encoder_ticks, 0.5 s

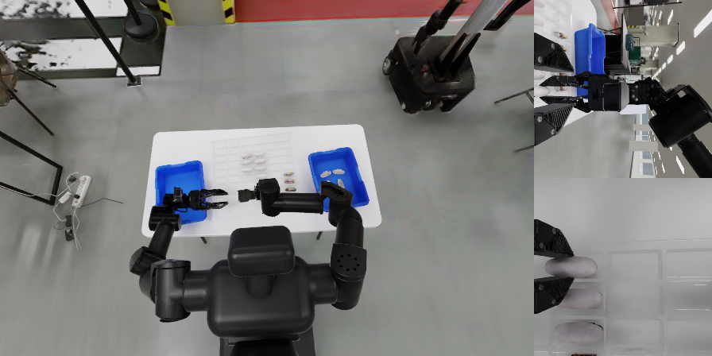R joints -60 -20 91 -101 1 78 55, 367 -37 47, 1 0 -100, 100 4 1, 22. L joints -16 35 -27 -60 41 -29 -88, 373 149 176, 2 -100 0, -100 -2 -1, 37. Camera 6 -22 1328, 37 -2 -93, -5 -100 0
1366,1818,3082,901,2059,2936,2673,22,1871,2446,1741,1367,2513,1714,1050,37

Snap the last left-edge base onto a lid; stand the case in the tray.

1375,1825,3082,919,2061,2923,2666,0,1867,2449,1731,1369,2520,1711,1053,37
